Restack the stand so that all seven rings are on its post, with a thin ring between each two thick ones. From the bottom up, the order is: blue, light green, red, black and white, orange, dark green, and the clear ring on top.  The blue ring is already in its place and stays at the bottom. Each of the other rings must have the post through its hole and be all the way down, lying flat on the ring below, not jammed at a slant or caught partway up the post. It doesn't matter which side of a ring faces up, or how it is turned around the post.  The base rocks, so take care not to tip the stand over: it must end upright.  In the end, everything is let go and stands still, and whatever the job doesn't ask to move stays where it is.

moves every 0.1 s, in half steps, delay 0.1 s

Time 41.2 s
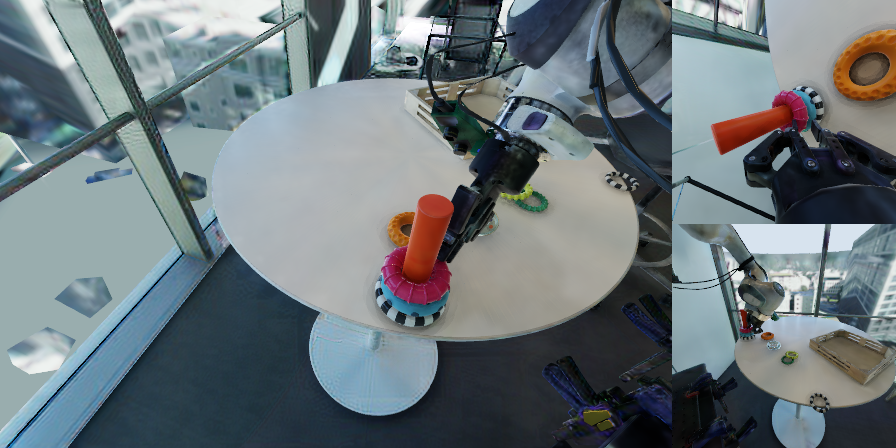C545 R536591324448571452554570546031e618461284

R482506503499502508500
R486508502499500506500
R490506504
R493502505
R495500507
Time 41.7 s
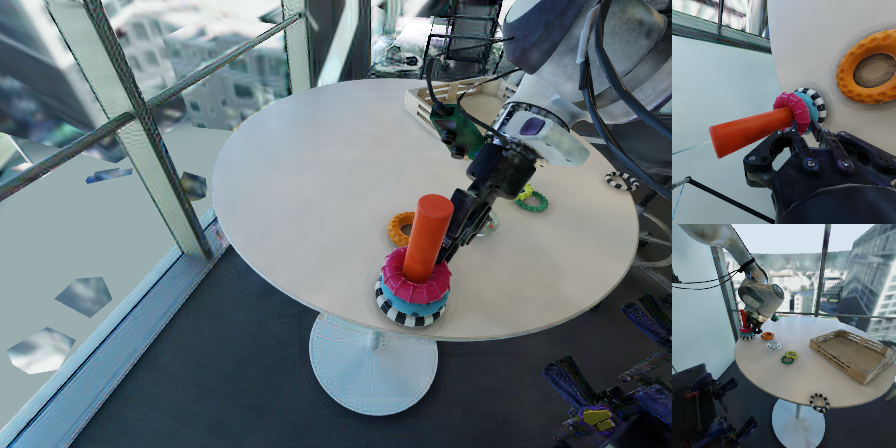C545 R534592324446570452553572546031e617462285

R497498507
R499498504
hold
hold
hold
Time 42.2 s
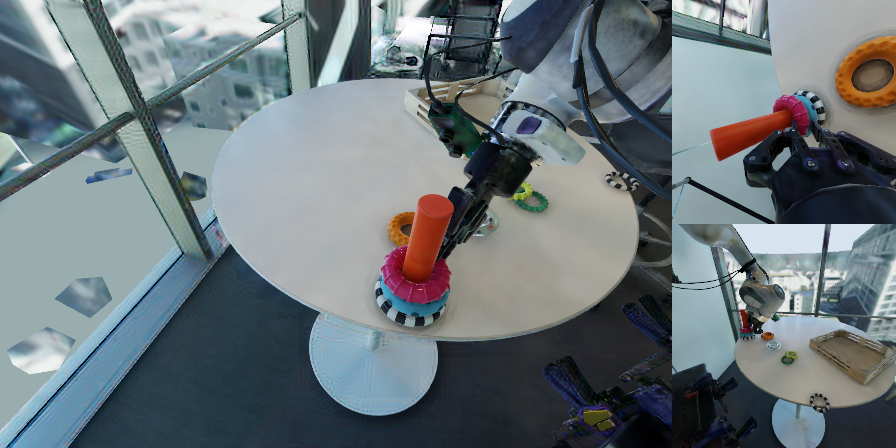C545 R534592325446569453552572546031e617462286

hold
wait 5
R502498498500500500469
R502498498500500500469
R502498498500500500472
R504500497500500500473
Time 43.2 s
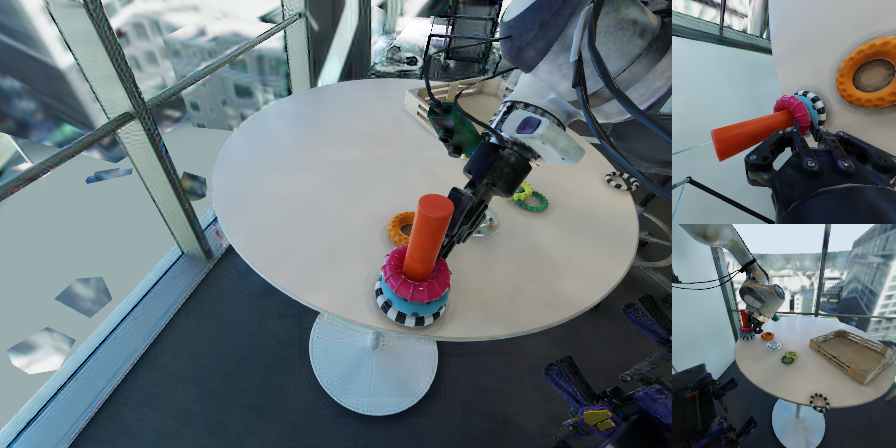C545 R534592325446569452552572546027e618462285

R504500497500500500473
R504500497500500500473
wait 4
R502466498
R502430498
R504384497
R506348499
R510326498
R514320498
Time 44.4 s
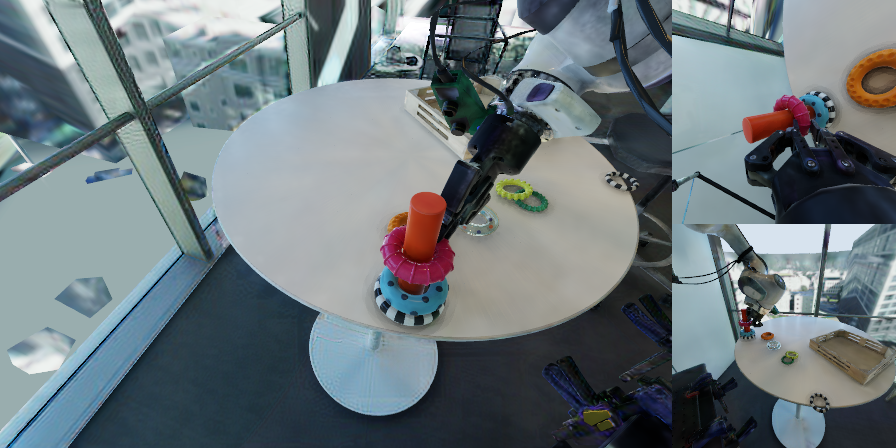C545 R532575325445568452550573546027e623458280

R520332497501502494490
R524346500501502494490
R547388514499506494490
R568424531499510492490
R573458536499510492490
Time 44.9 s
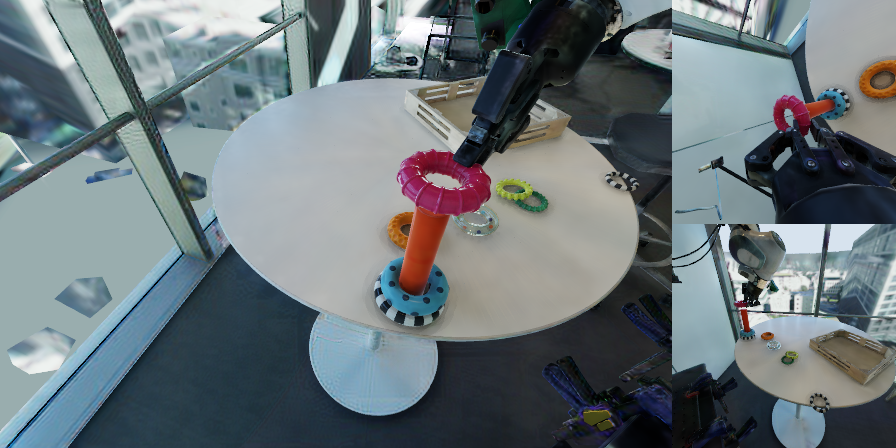C545 R536549326444568453550573546027e634451270

R584488538499512492490
R587504534499512494490
R586512530499512494490
R576532519499508496490
R566552509501506496490
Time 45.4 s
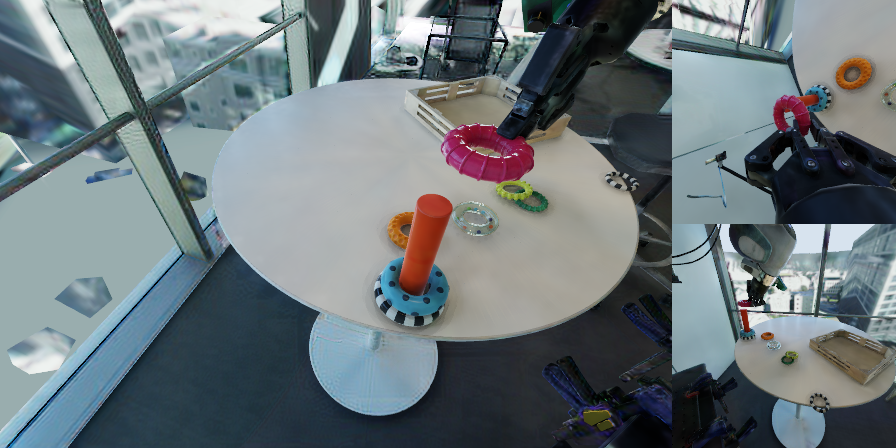C545 R550550334441568457555573540027e639450268

R559570502
R543558501
R531568505504504497490
R524578508506504497490
R520590509506504497490
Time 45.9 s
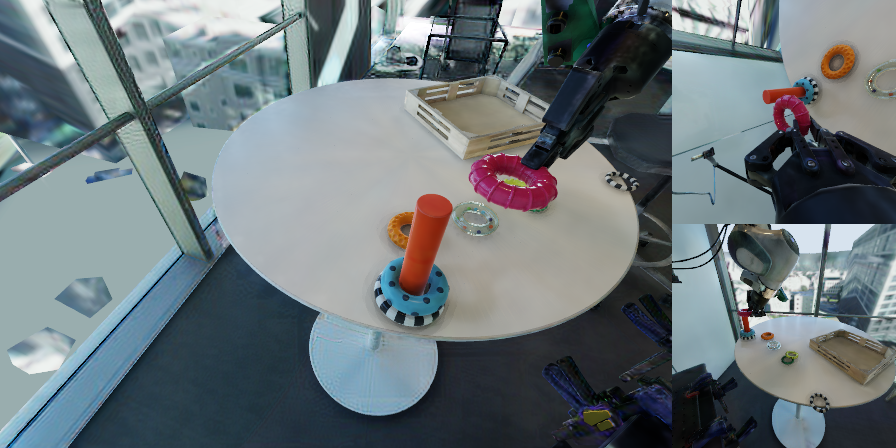C545 R559561332442568456556573539027e639450270

R512574510504504499490
R510578508504506499490
R510582510504506499490
R512590508504506499490
R510574508504504499490
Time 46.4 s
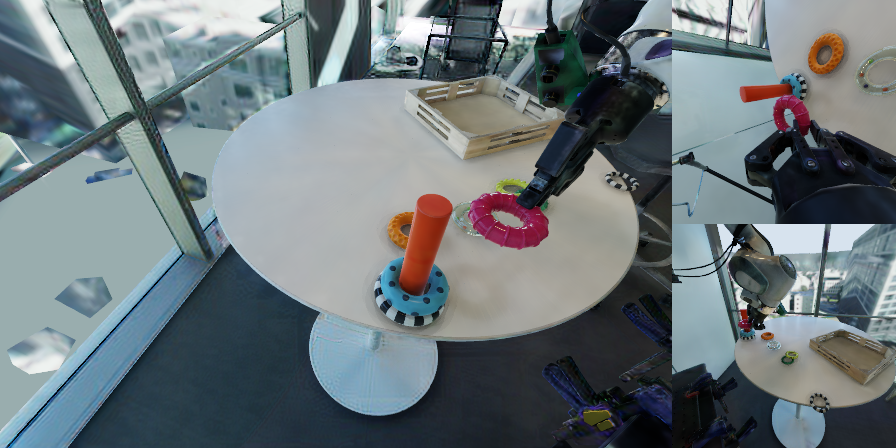C545 R562576330441569457557573539027e636452275

R510578508504504499490
R510582510504506499490
R510586510504506499490
R508574511504504499490
R504566511
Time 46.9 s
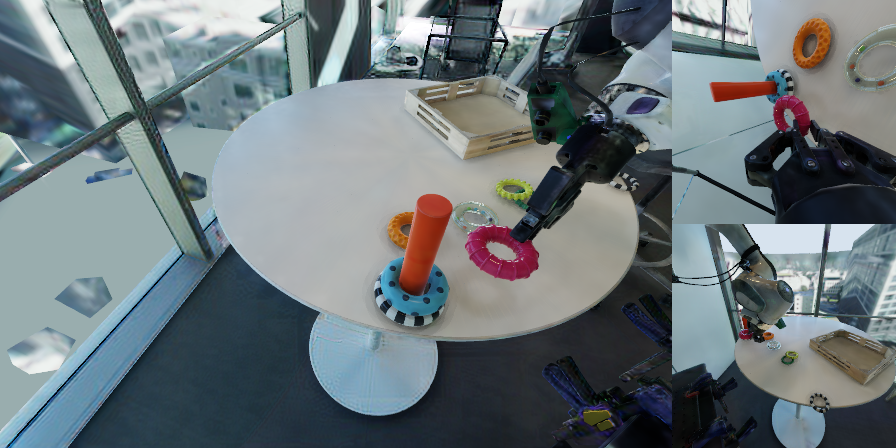C545 R565590329440568457557573538027e631455281

R500556514506504499490
R498550514506504499490
R496540515506504497490
R496534515
R495530517
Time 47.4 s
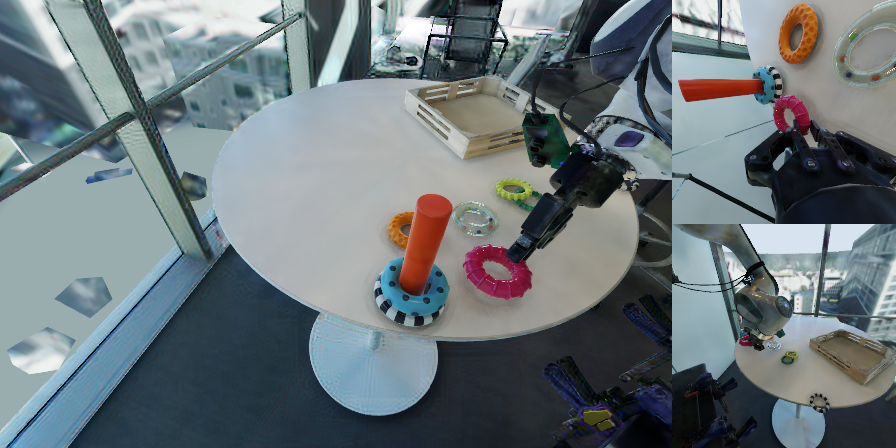C545 R566598328440568458557573537027e627458286

R493526519
R493526519
R494526521
R494528521
R492522524
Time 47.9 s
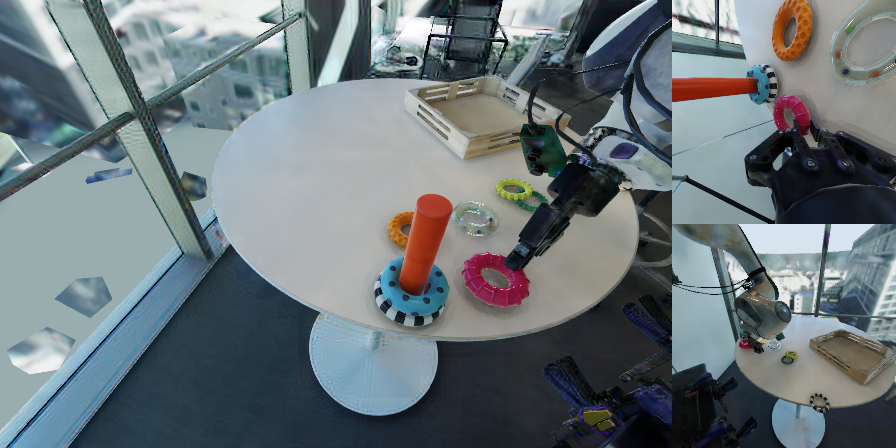C545 R566602327440569458557573537027e626460287

R492518524
R490512524
R490508524
R490508522
R492508522
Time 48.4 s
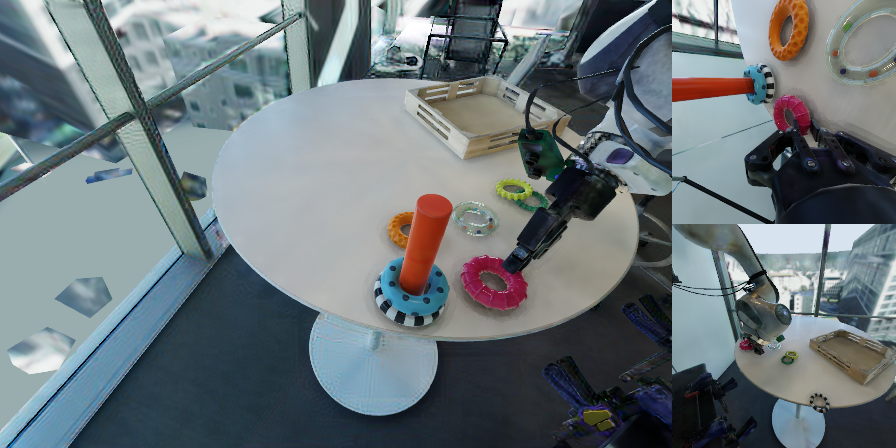C545 R566603328440569459558573538027e625461289

R493506517
R496506513
R497504507
hold
hold
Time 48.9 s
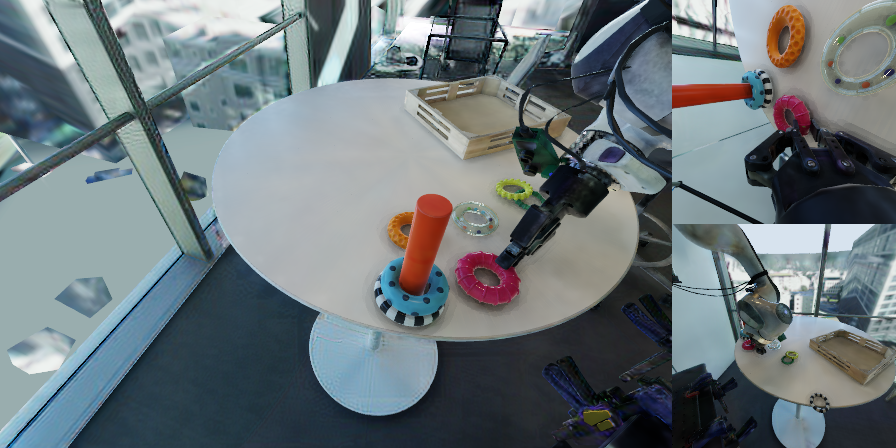C545 R565604330441570460558572538027e624461289

hold
hold
hold
R502498498500500500514
hold
hold
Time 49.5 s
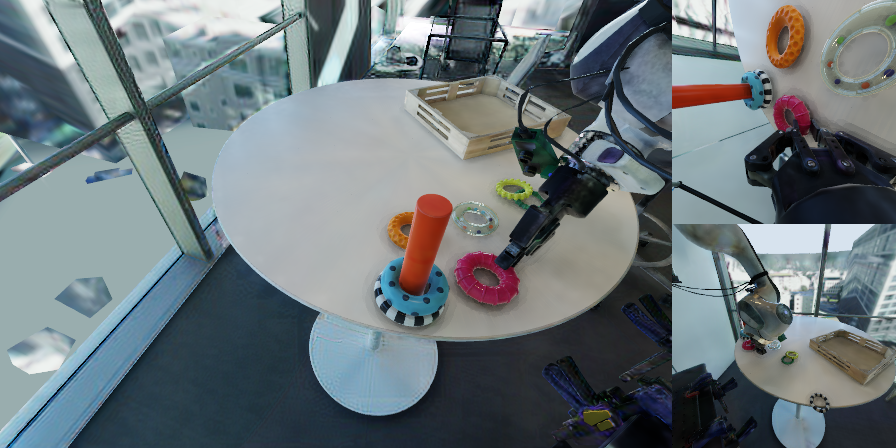C545 R565604330440570460558572538032e624462290

R504500499500500500496
R508504499500500500490
R506504499500500500492
R504502497
R501500496
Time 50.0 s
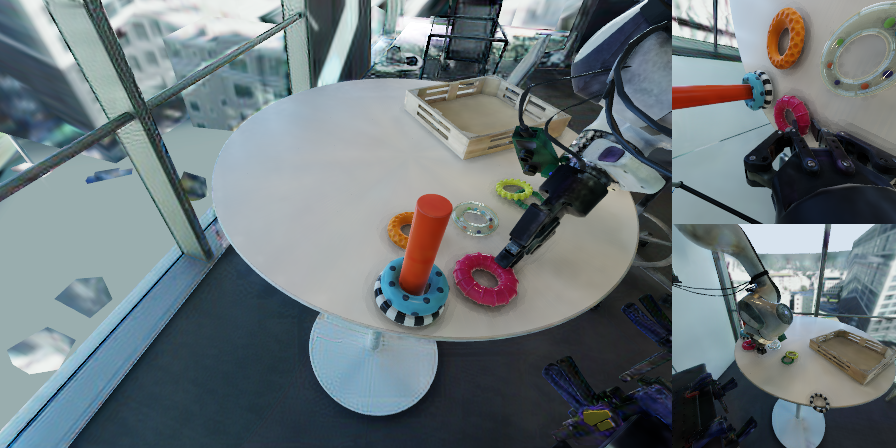C545 R565604331440570460558572538031e624461290

hold
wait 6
R518480509
R534462522
R548452540507492505500
R556444551514486510500
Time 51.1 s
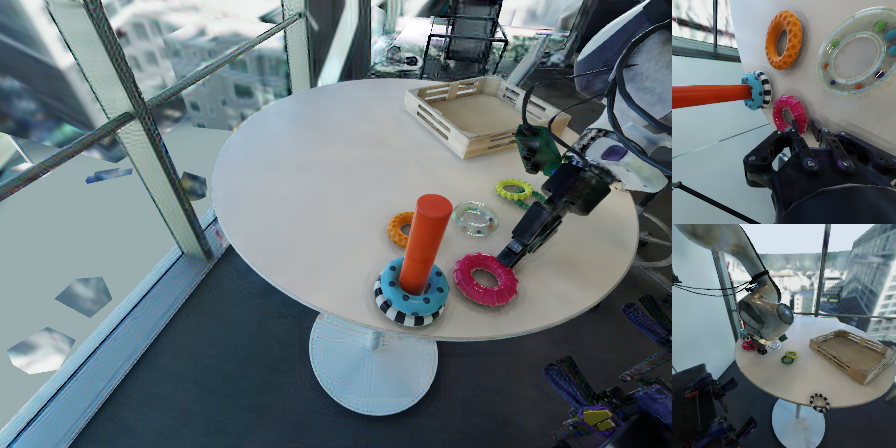C545 R568603333440570462558571540031e626461290

R556446563521478519500
R553452572528472522500
R552460578531468525500
R550466581533466525500
R549470583533466525500
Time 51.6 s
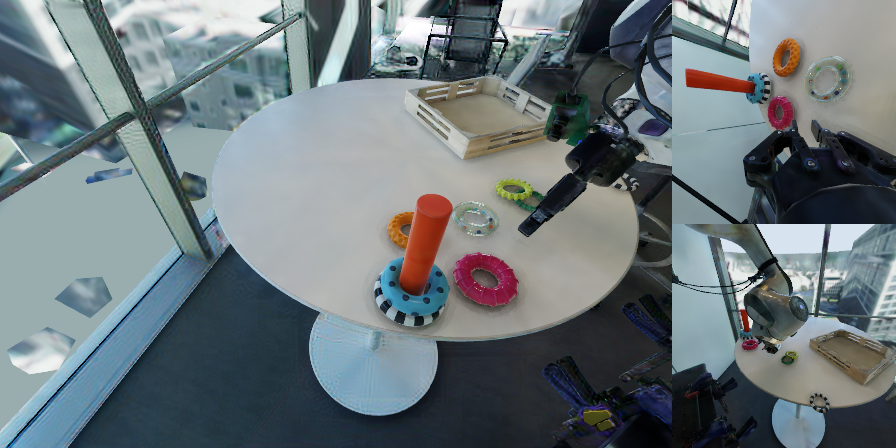C545 R577596345436569467542568560031e631460290

R549474583532464523500
R549482583532464523500
R548488581532464523500
R548496579532464523500
R548502577532464523500
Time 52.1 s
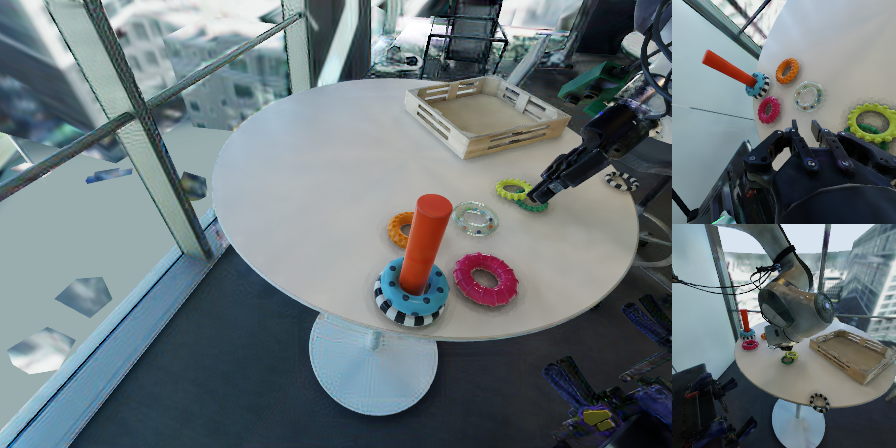C545 R586591359430566472519555581031e635462295

R550508581532462523500
R553514582532462521500
R539514562521472515500
R537522559516474511500
R531524551514476510500
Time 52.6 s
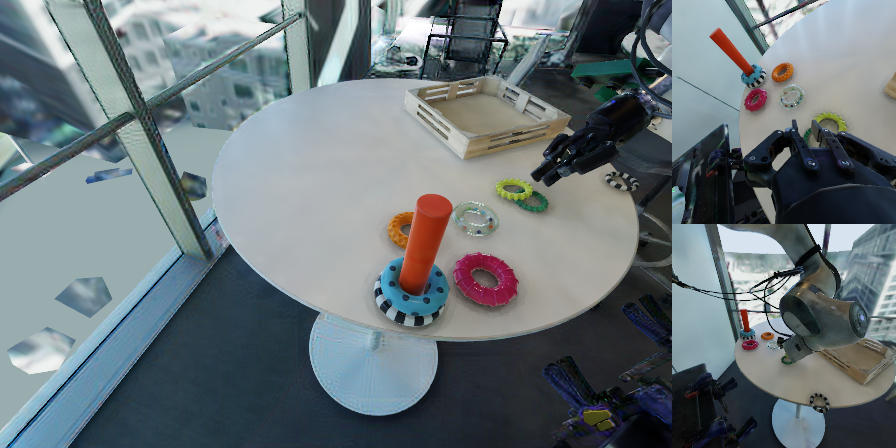C545 R593592371426562474499537593031e637467303

R529524550514478510500
R528522546512480508500
R522518535505484507500
R519516529503486506500
R514514524503486506500
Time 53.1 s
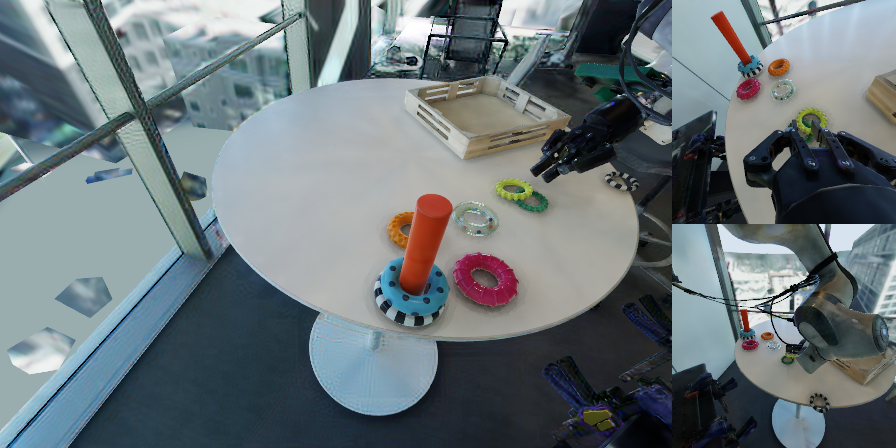C545 R598595378425561474489528595031e638472308

R512514522503486506500
R512514520501488504500
R512514520501488504500
R513514518501488504500
R513512518501490504500
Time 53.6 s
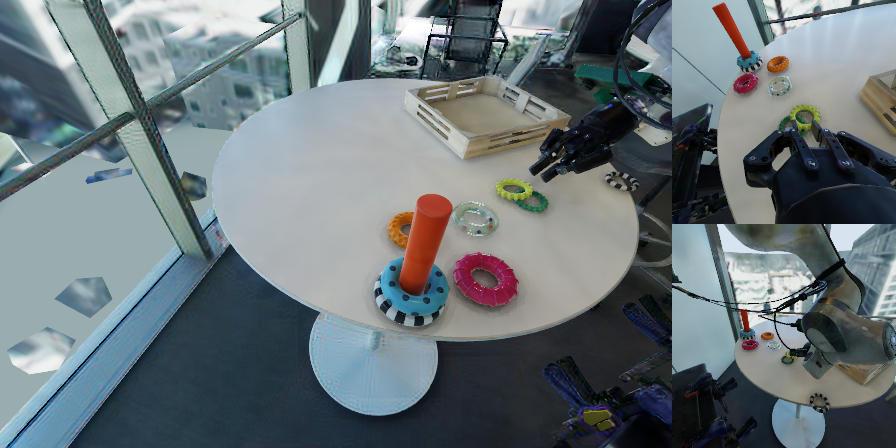C545 R599597381425560473484523596031e639475311

R510510512498492502500
R508506509496492503500
R505504505496494501500
R505502503494494501500
R505502503494494501500
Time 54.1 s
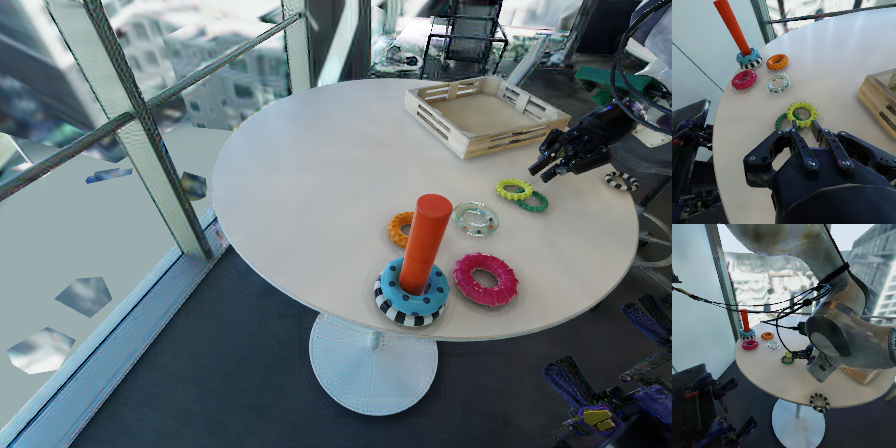C545 R600598383424560473482521596031e639477313

R505500503494494501500
R507502503496494499500
R505504503
hold
hold
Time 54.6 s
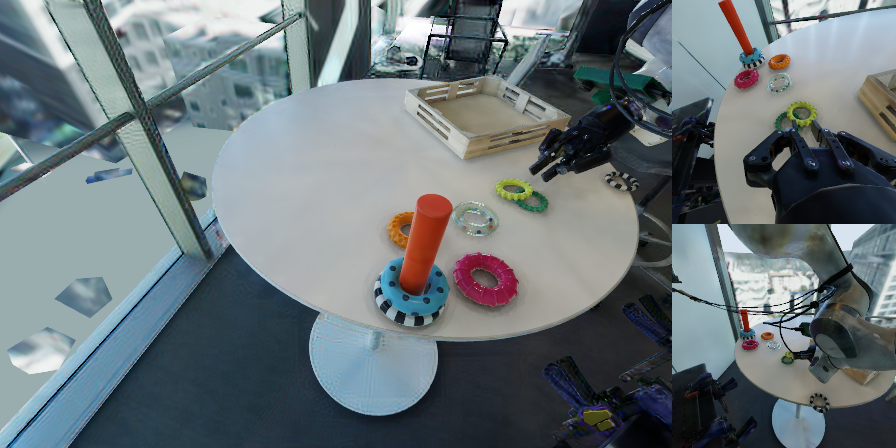C545 R601599383425559470479522595031e640478314

hold
hold
hold
hold
hold
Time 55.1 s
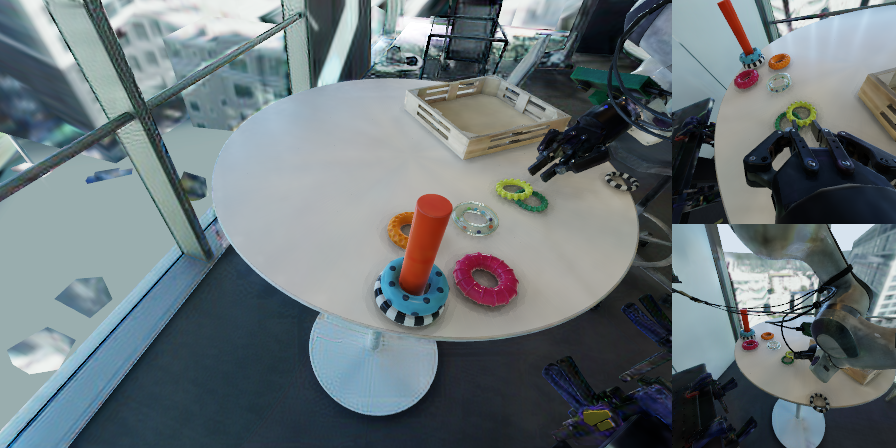C545 R600599383425559470480523595031e640479315

R483504493506500499540
R465510488510500496540
R453518484513500496540
R448522483517502493535
R456518483515502495525
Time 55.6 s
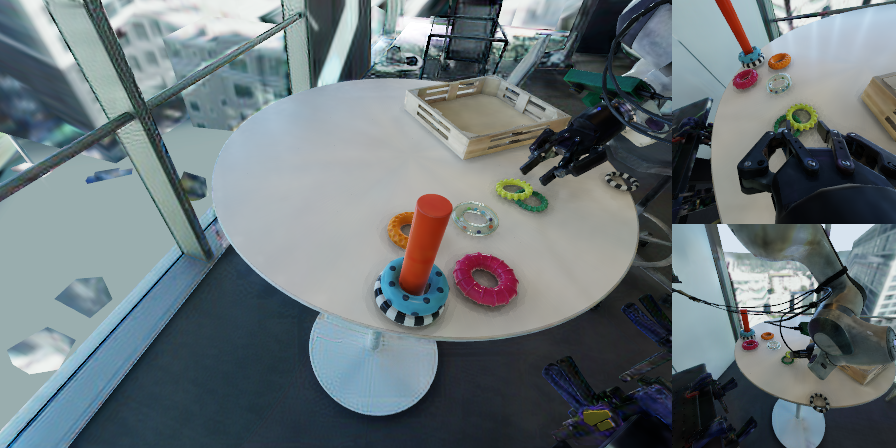C545 R596601382427561469478522595061e638479315

R465512486514504498516
R474508490512506500507
R481508493511506502500
R487506494511506502500
R487506496509506503500
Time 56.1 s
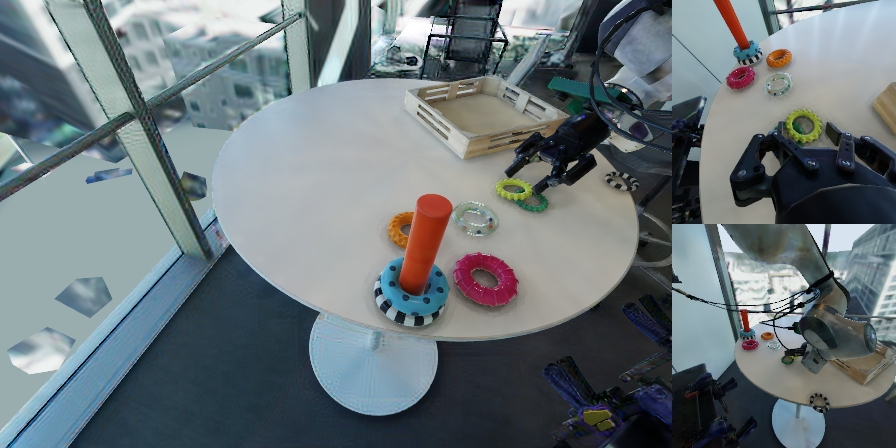C545 R591603380428563470478520595077e635478314

R485508496508506501500
R481512495508506501500
R479514496508506501500
R483514497508506501500
R487512498508506501500
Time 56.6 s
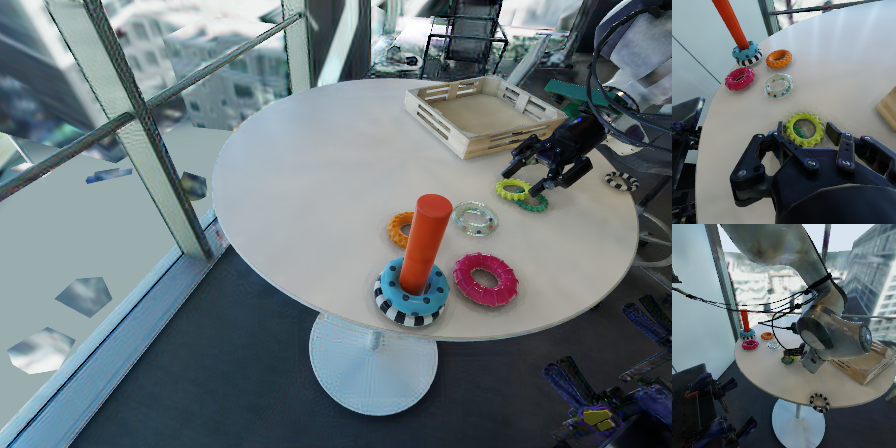C545 R588604379428562470478520595077e635478314

R492510501508506501500
R494508501508504501500
R496508501508504501500
R496508501508504501500
R496506501508504501500
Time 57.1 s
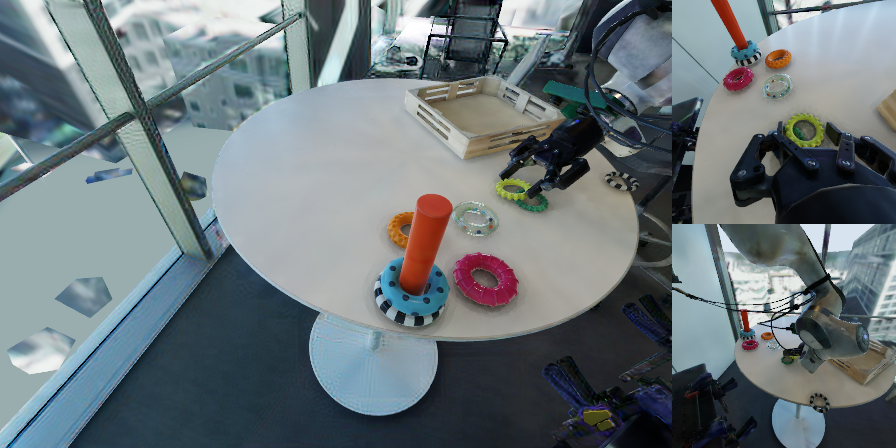C545 R588605380427563472479518596077e635478313

hold
hold
R504496497
R504496497
R502496500
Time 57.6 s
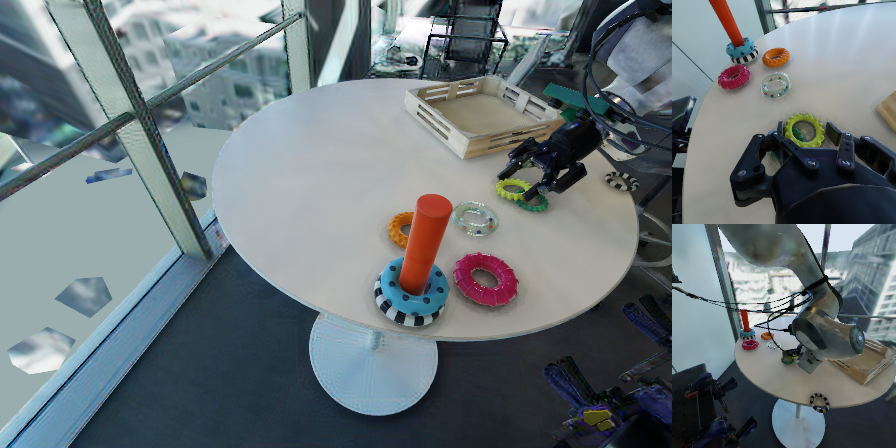C545 R587606379427563474480516597077e634478313

hold
hold
hold
hold
hold
R500500500498500500460
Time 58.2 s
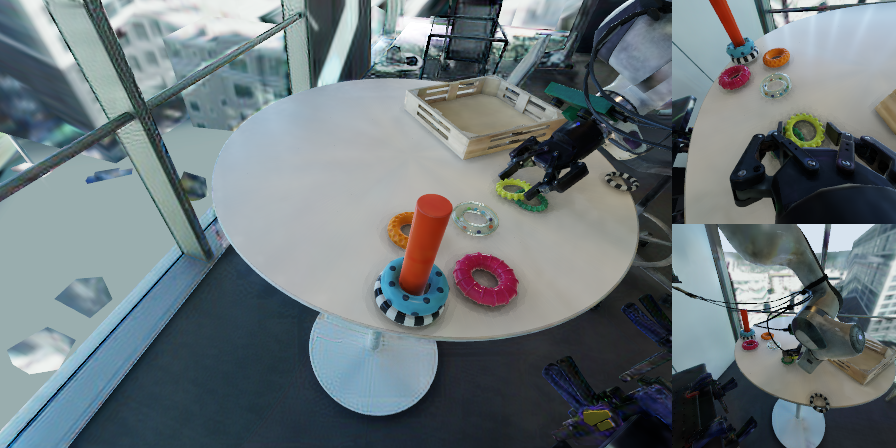C545 R587605380427563475480516597077e634477312

R500500500498500500460
R500500500498500500460
R500500500498500500460
R500500500498500500460
R500500500498500500460
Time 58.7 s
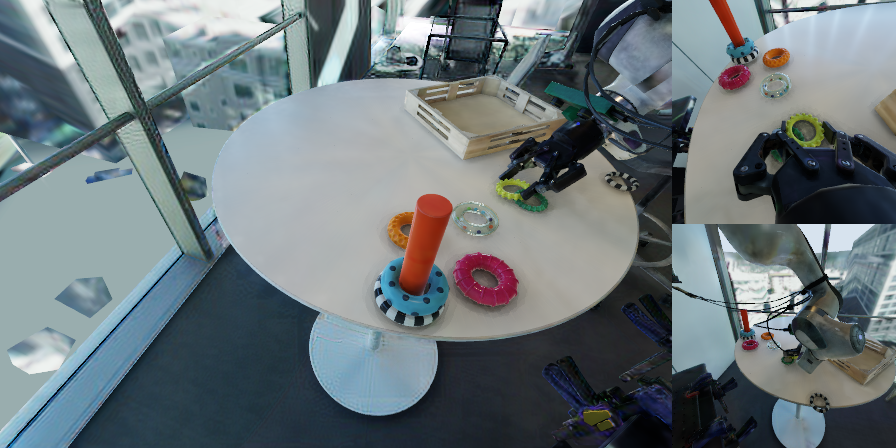C545 R587605380427563475480516597066e634477312

hold
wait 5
R495470495
R490440490
R466412467502492502490
R445392442504486501490
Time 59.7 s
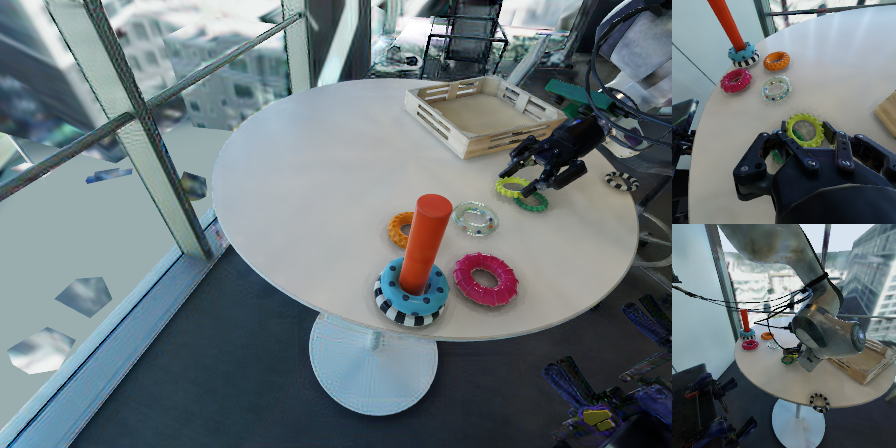C545 R586601380426562474480516597066e634475310

R430390415504480501490
R423394398504478501490
R422400390504476501490
R426404389504476501490
R428404391506478501490
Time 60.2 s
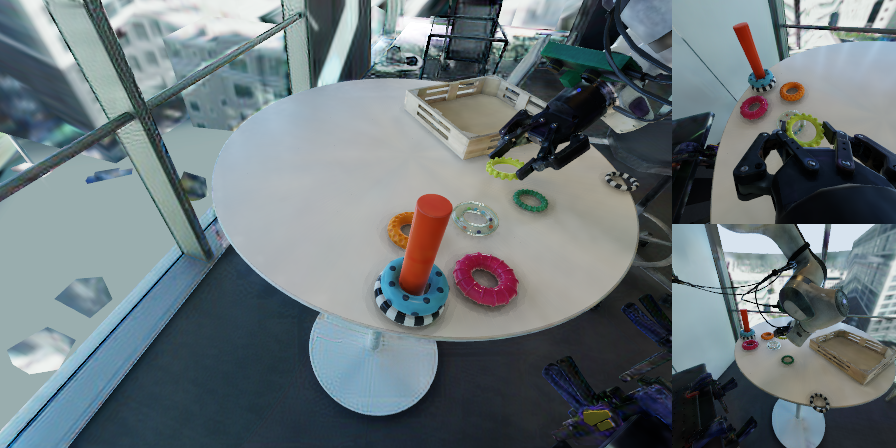C545 R569582366427559466468513594066e633464298

R431406392506478501490
R431406392506476501490
R429408393506476501490
R429414393508474501490
R427418395508472501490
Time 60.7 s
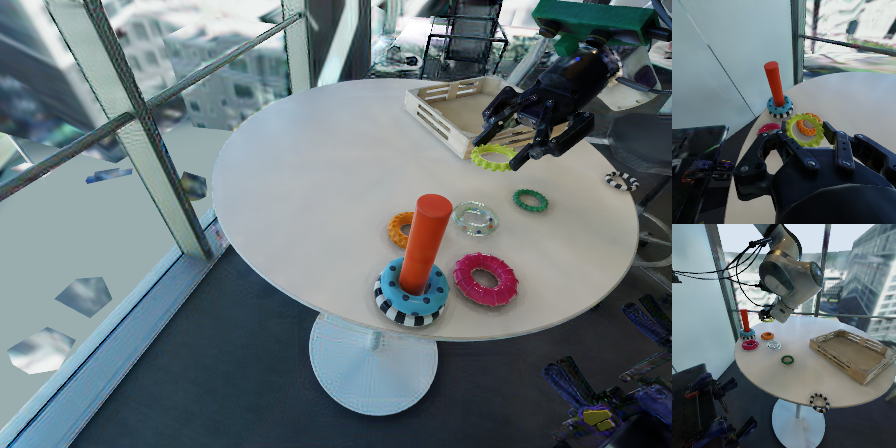C545 R552564349430557458454509589066e633457285

R437432403508476501490
R445444414506480499490
R452454423506484499490
R472472446506488497490
R468482447506490499490
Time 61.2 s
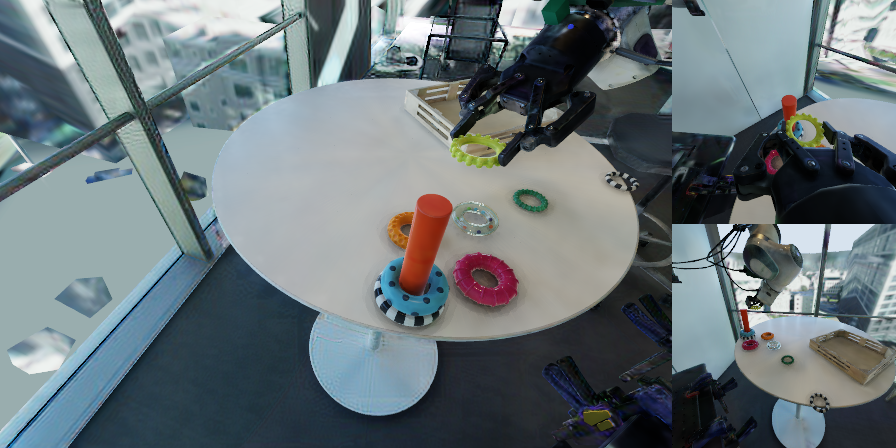C545 R539553333434556451444506582066e633453277

R462488442506490499490
R455492437506488499490
R463494452506492499490
R462500458506494499490
R466506469508496501490
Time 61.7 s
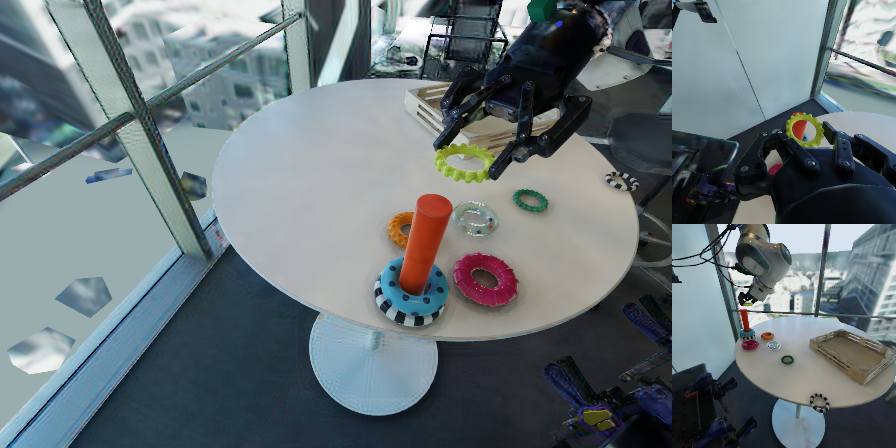C545 R532551323438556445437506577066e632453274

R467508471508496501490
R467510475509498503490
R470512479507498503490
R476512488507500503490
R481516495507500503490
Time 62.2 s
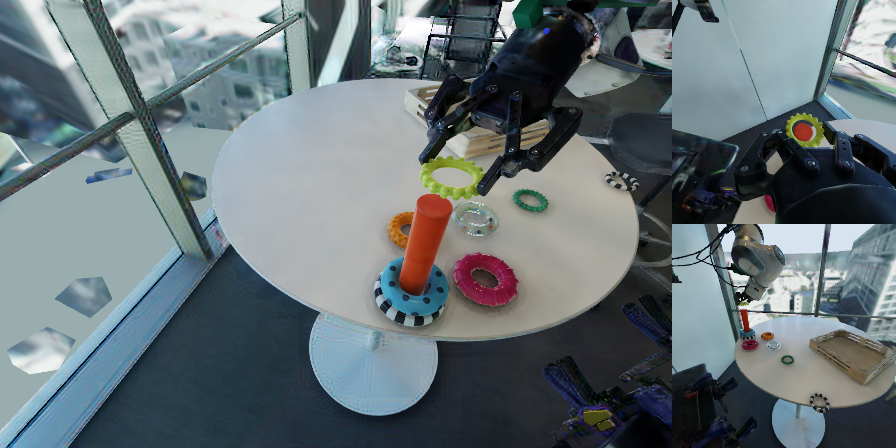C545 R527551317440556443434505575066e631453274

R486522500507502503490
R486526500507502503490
R486530500507502503490
R486530500507500503490
R486524502507500503490
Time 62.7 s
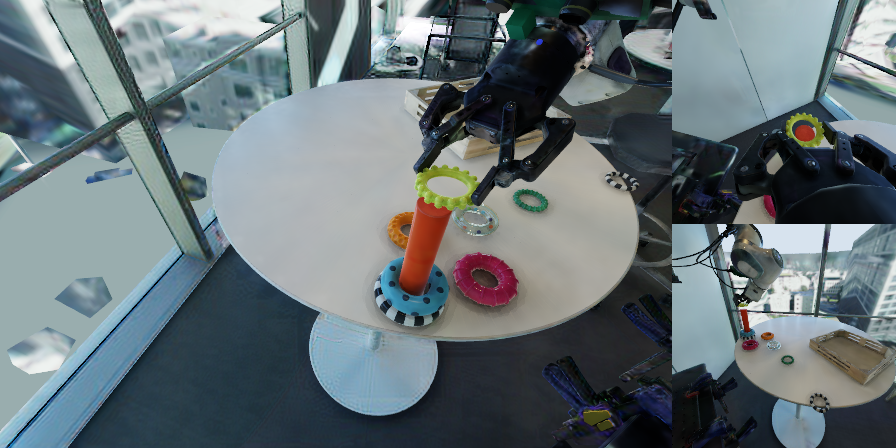C545 R526554316440556443434505575066e630453274

R489516504507500503490
R489512506509502503490
R489508506509502503490
R489508506509502503490
R490506502507500503490
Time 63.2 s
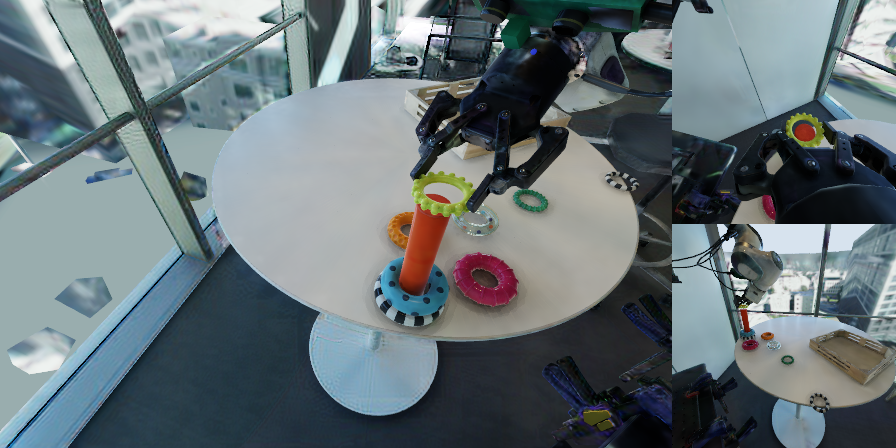C545 R525555317440557444434504575066e629453275

R496504501
hold
hold
hold
hold
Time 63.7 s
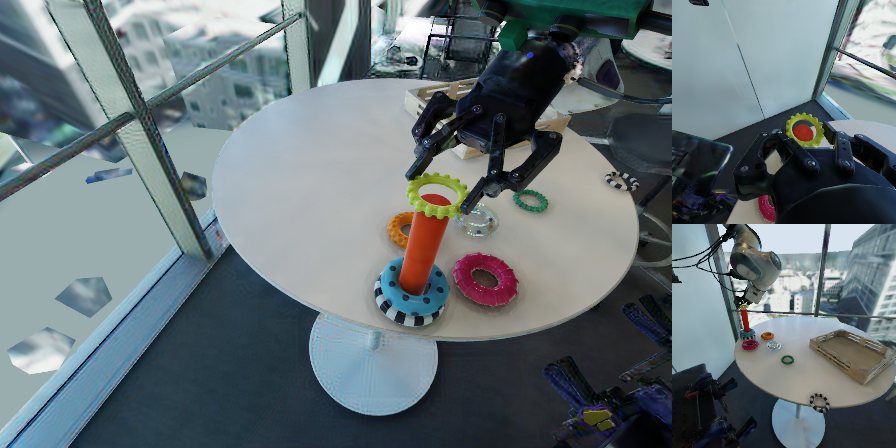C545 R524556317439558445434502575066e629453275

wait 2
R500502500498500502490
R500504500497500507490
R500516500497500507490
R502528502
R503538504
R503542504
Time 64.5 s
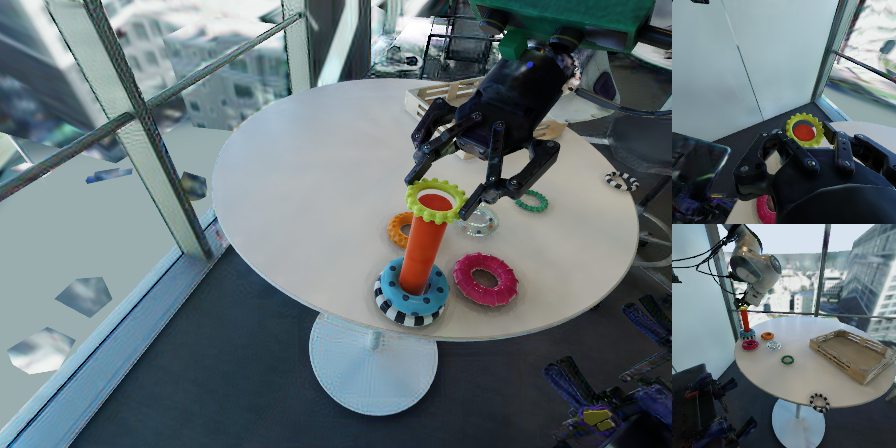C545 R524559316438555445434500575066e628454276

R501560504
R501578504
R499564504
R498574502
R496580503
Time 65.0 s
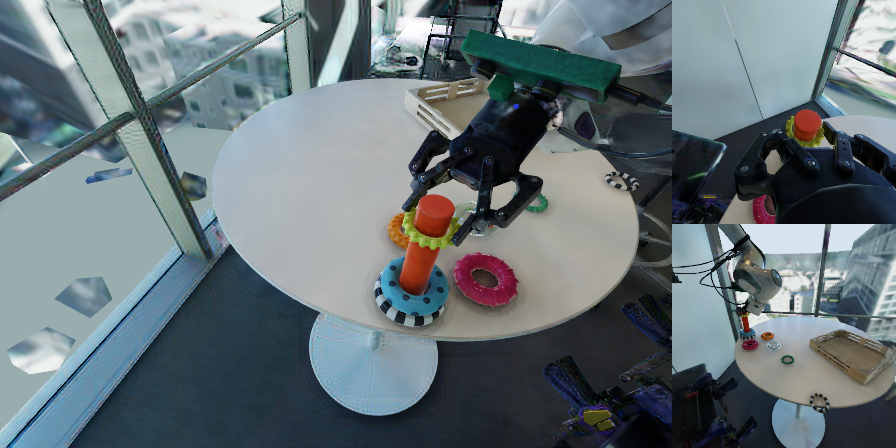C545 R525570316437555445434501575066e624457281

R494576503
R494576501
R492568503
R491558506
R489548506
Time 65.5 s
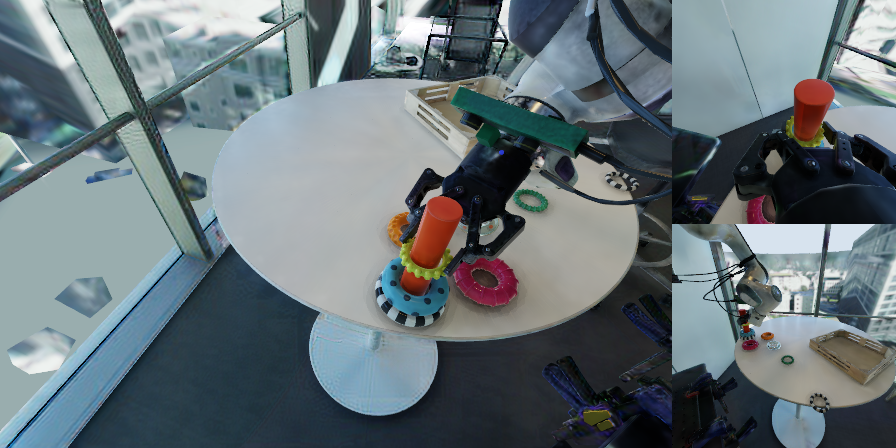C545 R526584316437555445434501575066e620461286

R487538508
R487526508
R487520508
R487518508
R489520508
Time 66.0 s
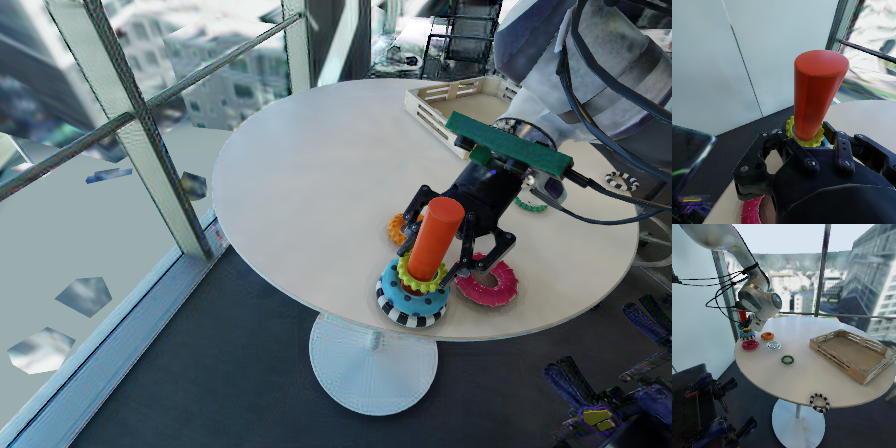C545 R526589316437555445434501575066e618464289

R489522506
R489524506
R489520506
R489514506
R489508506
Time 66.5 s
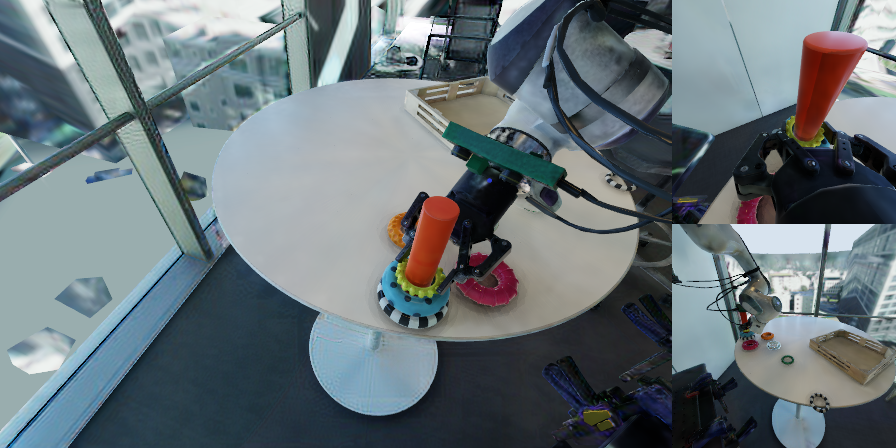C545 R526593316437555445434501575066e616466291

R489504506
R489502506
R491502506
R495502505
R499502504
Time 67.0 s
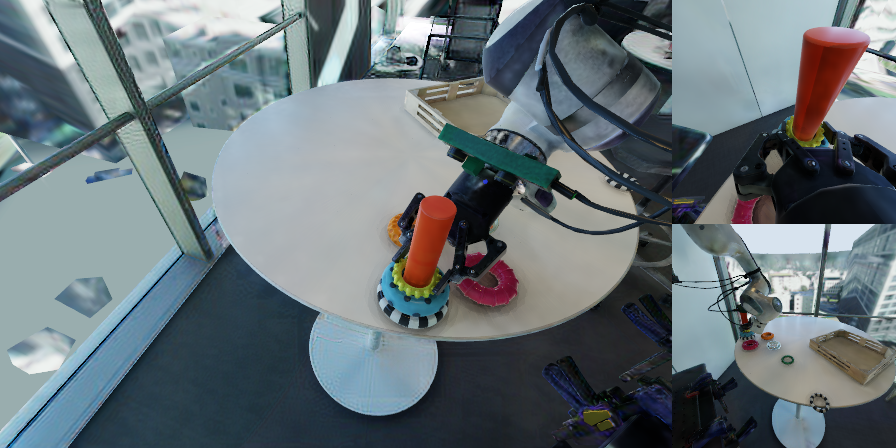C545 R525593316437555445434500575066e616466291

hold
hold
hold
hold
R502498500500500498514
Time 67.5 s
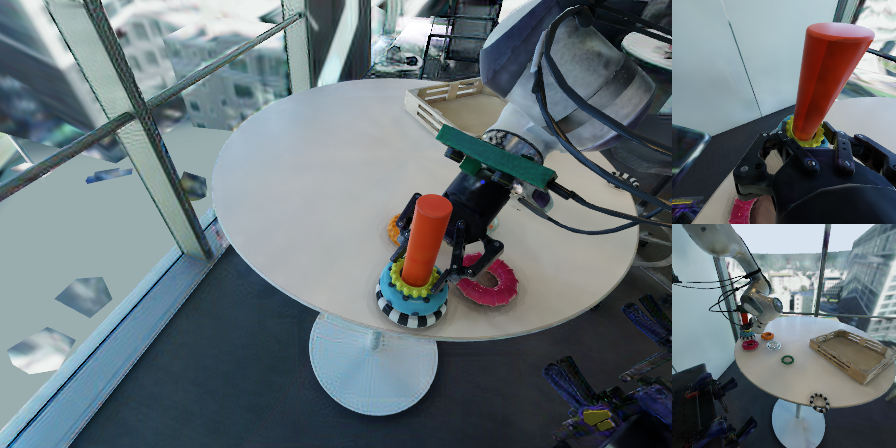C545 R524593317437555445434500575066e615467292

R502498500500500498511
R502498500500500498511
R502498498500500498506
hold
hold
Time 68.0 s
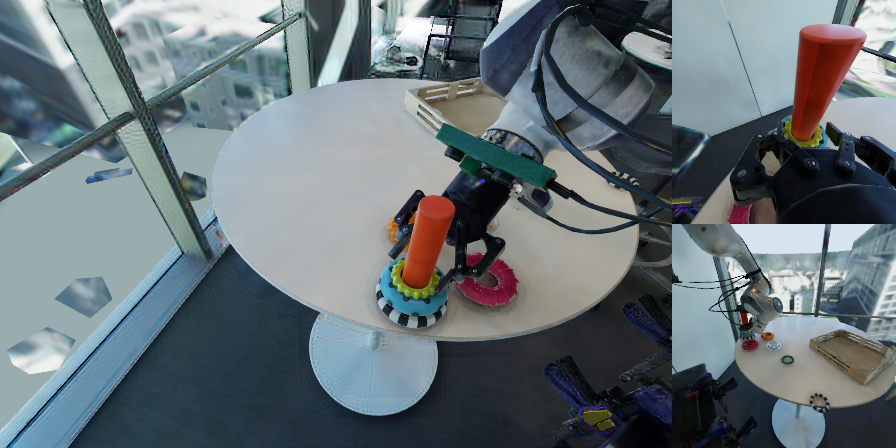C545 R524593317437555445434500575077e615467292

hold
hold
hold
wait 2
R523494516
R542486533
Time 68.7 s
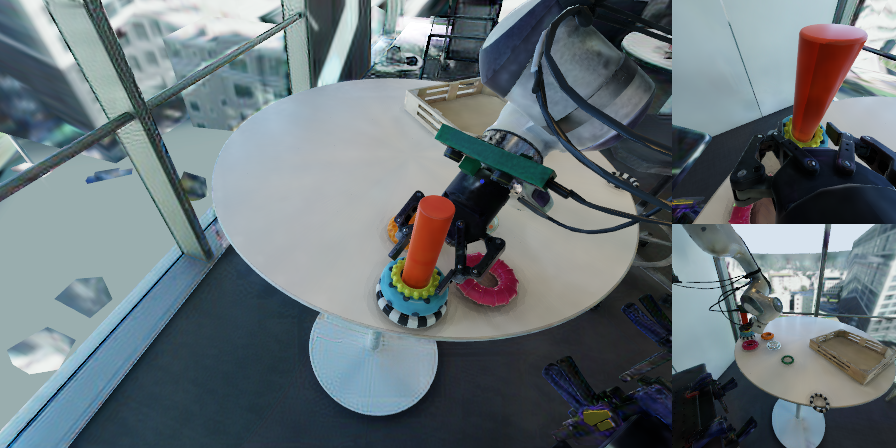C545 R525593317438555445434501575077e616467292

R559480547
R568476551498502500500
R563476536489510494500
R552478521480520487500
R545482504473526482500
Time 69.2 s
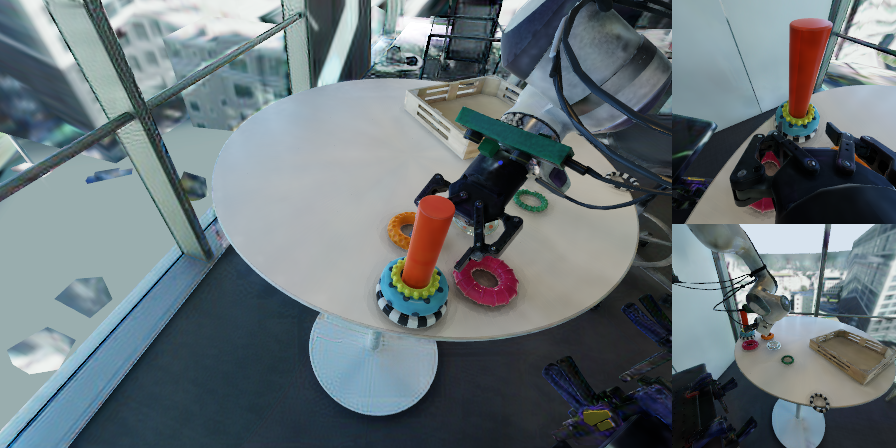C545 R534592327437557448439505579077e620466293

R544484494470528479500
R545484492470530477500
R546484494470532477500
R548484496470532477500
R548484498470534477500
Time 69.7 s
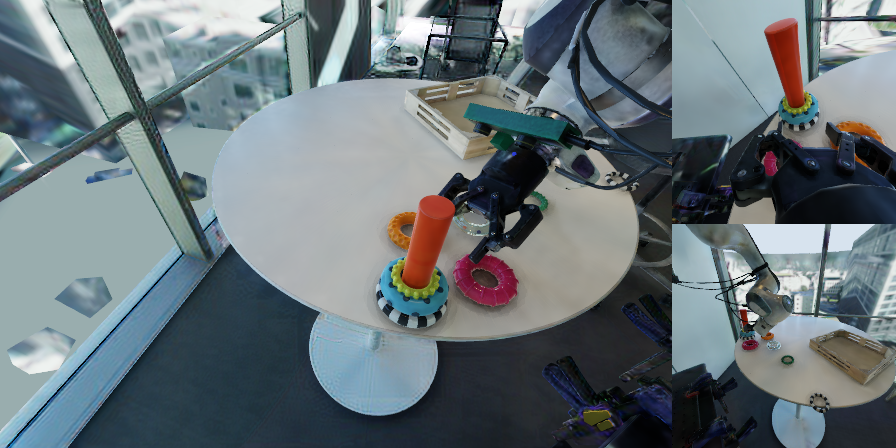C545 R541592329436559450458528586077e622463292

R548486498470534477500
R548488498472534476500
R549490500472534476500
R549492500471534475500
R549496502471534475500
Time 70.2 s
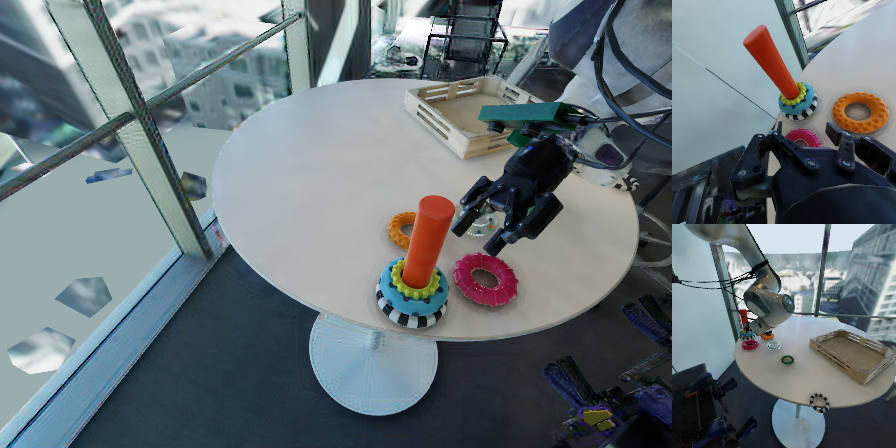C545 R549591330435560453483549586077e625461290

R549498502473534474500
R549500504473534474500
R549502504473534474500
R547502502473534474500
R545504502473534474500
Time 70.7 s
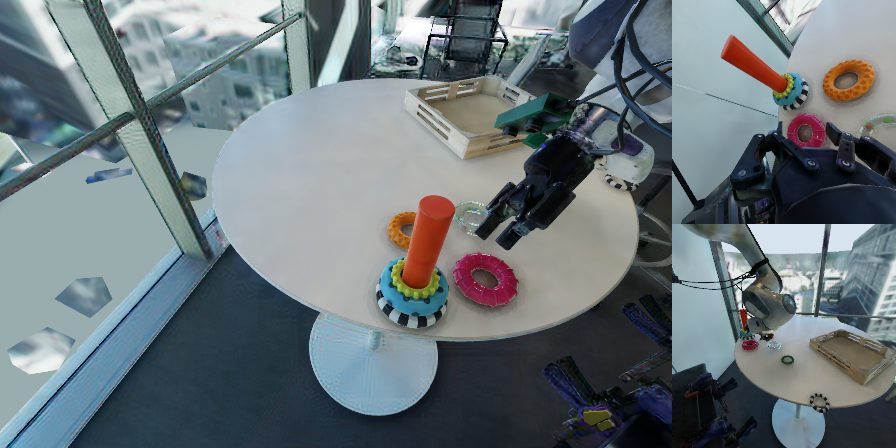C545 R557593332436563456511564576077e627460288

R543504503473534474500
R543506503474534476500
R543506503474534476500
R543508503476532476500
R535504500483524483500
